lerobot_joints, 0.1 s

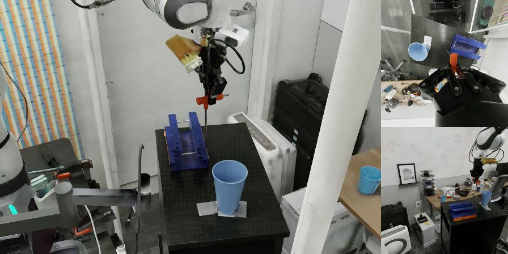R joints -13 5 13 -123 -3 128 2, 548 -2 264, -1 0 -100, 1 100 0, 18. Camera 113 -890 884, 32 75 -59, 92 -40 -1
{"j1.pos": -13.2, "j2.pos": 5.1, "j3.pos": 13.2, "j4.pos": -123.4, "j5.pos": -2.5, "j6.pos": 128.4, "j7.pos": 1.9, "grip.pos": 21}

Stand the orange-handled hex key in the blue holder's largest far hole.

{"j1.pos": -12.8, "j2.pos": 6.6, "j3.pos": 13.3, "j4.pos": -121.4, "j5.pos": -2.9, "j6.pos": 128.1, "j7.pos": 2.4, "grip.pos": 0}
